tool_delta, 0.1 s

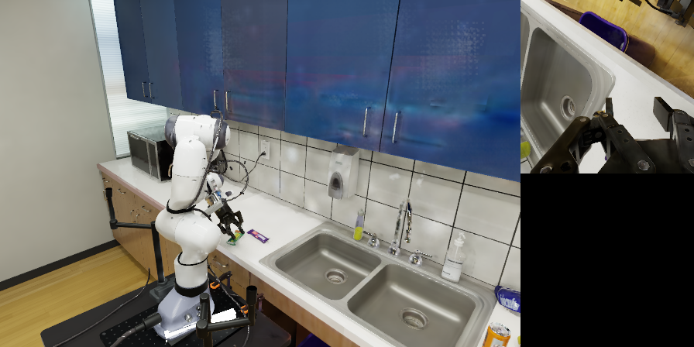R -103 781 1289, 54 76 -36, -76 62 17, 50. Camera 1081, 0 35 94, 100 0 0

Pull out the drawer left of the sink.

R485588494519493487494
